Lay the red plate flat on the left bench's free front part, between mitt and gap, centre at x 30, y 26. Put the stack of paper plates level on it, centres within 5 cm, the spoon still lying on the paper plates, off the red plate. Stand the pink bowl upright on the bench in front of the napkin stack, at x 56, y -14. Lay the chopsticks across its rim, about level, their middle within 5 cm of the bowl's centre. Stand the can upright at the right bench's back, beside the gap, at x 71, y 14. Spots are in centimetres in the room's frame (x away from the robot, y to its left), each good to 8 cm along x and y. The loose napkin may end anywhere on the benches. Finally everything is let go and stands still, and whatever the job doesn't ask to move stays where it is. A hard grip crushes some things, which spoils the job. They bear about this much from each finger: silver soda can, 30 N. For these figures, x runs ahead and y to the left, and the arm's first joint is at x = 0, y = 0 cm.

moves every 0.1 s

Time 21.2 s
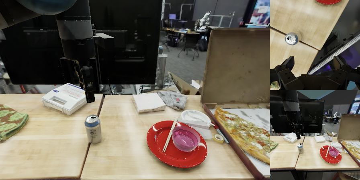C528 R466554341501600500548499412085

R501508507
R501529526
R497557547
R487580560
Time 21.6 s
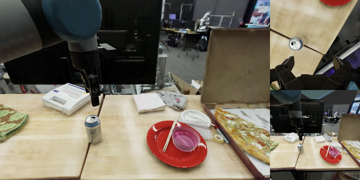C528 R467563350501600500548500412085

R476588558
R470581546
R476557527
R487528510
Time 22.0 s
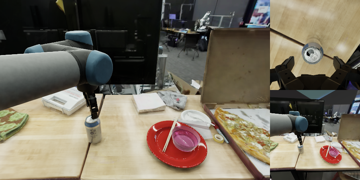C528 R458592368501600500548500412085

R496509501
R499503499
R499502499
R499502499
R499502499
R500502499
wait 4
R500506500500500501493
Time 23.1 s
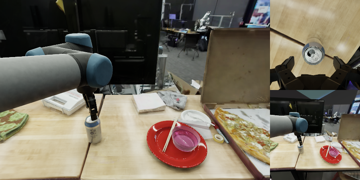C528 R457593368501600500548500412084

R499512501500500501493
R499516501500500501494
R499512501
R500512501
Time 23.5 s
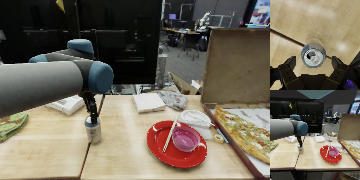C528 R457598368500600500548500412078

R500512501
R500514501
R500513500
R500511501
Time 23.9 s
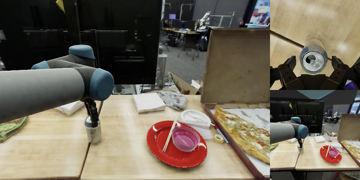C528 R457603368500600499548500412078

R500509501
R500508501
R499507500
R499505500
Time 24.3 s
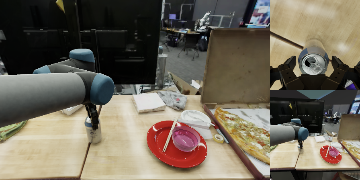C528 R457606368500600499548500412078

R500503501
R500502501
R500501501501500500485
R500501501501500500485
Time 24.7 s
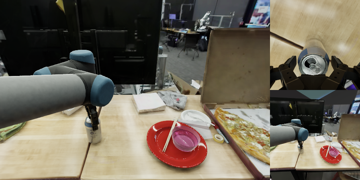C528 R457606368500600500548500412076

R500500501501500500486
hold
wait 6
R500487500
R500475500
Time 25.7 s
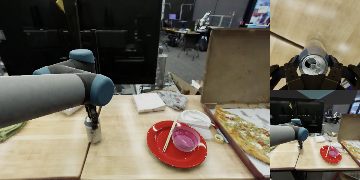C528 R457604369500600500548500412063

R500478500
R500490500
hold
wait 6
R502498505
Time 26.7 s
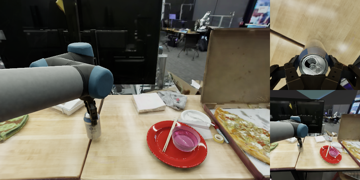C528 R457600369500600500548501412063

R506493519500498500500
R511488539499496500500
R516485560499493500500
R518486576499492500500
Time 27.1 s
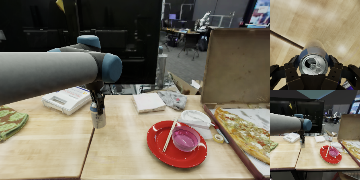C528 R461595384500600500553500415063

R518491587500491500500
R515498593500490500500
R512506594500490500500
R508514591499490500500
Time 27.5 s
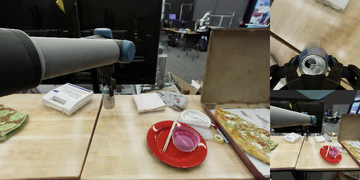C528 R467594418500600501562501422063

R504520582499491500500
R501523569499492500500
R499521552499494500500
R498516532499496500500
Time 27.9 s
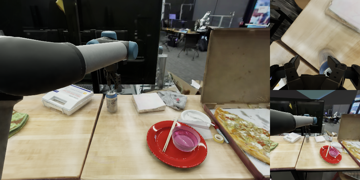C528 R468599441500600501569500427063

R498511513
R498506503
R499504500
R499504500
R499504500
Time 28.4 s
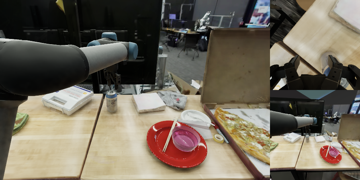C528 R468601444500600500570500429062

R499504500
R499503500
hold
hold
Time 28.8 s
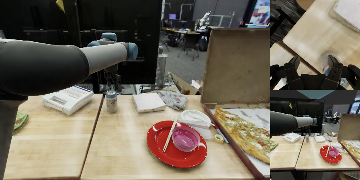C528 R468602444500600500570500429062

hold
hold
R500490500500500500522
R500480500500500500522
R500483500500500500520
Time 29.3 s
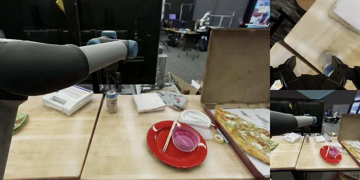C528 R468598444500600499570500429081

R500491500501500500507
R500497500
R500496500
R500496499
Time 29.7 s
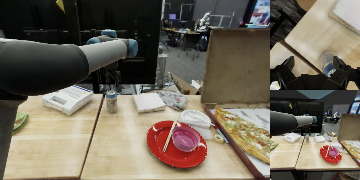C528 R468598444500600500570500429084

R500496499
R500497500
hold
hold
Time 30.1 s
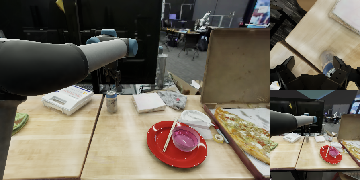C528 R467597444500600500570500429084

R502497489
R504492464
R505488441
R503490444
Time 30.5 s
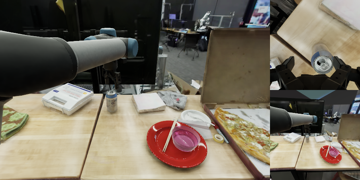C528 R468595433500600500570500429084

R501495470
R500499493
hold
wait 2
R500507499500500500493
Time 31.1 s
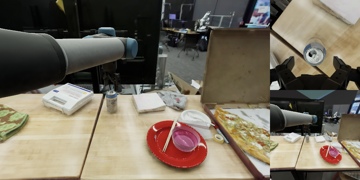C528 R469594426500600500570500429084

R500513498500500500493
R500516498499500500494
R500515499
R500515500
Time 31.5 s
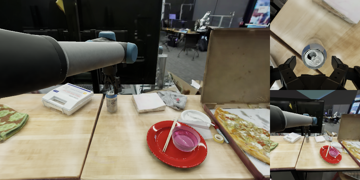C528 R469598425500600500570500429077

R500516499
R500515500
R500513500
R500512500
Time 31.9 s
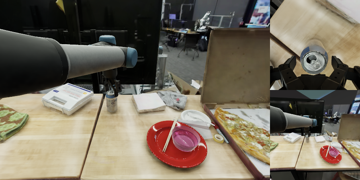C528 R469602425500600500570500429077

R500512499
R500511499
R500509500
R500507500
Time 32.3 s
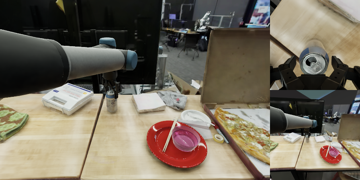C528 R469605425500600500570500429077

R500506500
R500505499500500500486
R500504499500500500486
R500503499500500500487
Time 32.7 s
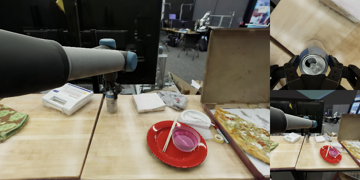C528 R469606425500600500570500429063

hold
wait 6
R500489500
R500476500
R500479500
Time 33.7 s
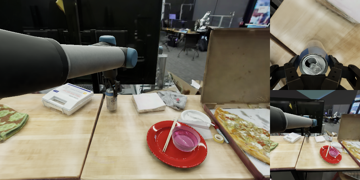C528 R469601425500600500570500429063

R500490499
hold
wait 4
R500500512
R499501539
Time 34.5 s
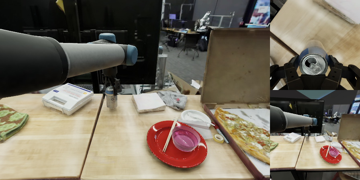C528 R469600428500600500570500429063

R497505562
R495508557
R496507530
R498504508
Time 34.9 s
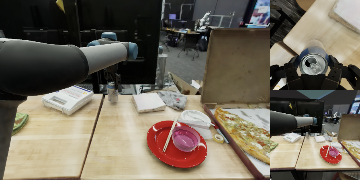C528 R468601444500600501570500429063

R499503500
R499503501
R499502501
hold
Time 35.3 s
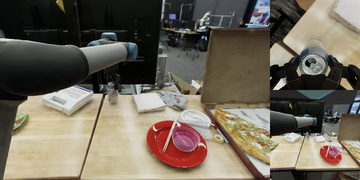C528 R468601444500600500570500429063

hold
hold
R500505500
R500508500
R500510500
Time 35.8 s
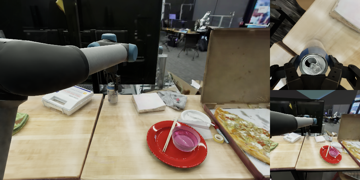C528 R468603444500600500570500429063

R500510500
R500508500
R500507500
R500505500
